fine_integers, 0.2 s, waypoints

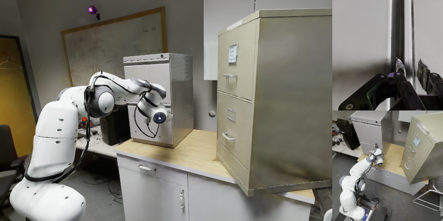R 820 170 341, 81 59 0, -1 0 100, 27. Camera -169 -558 590, 81 54 -23, 55 -83 -5
81981,17015,34123,8323,16570,16550,2712

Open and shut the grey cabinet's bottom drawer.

81920,17305,34048,8416,16589,16612,44
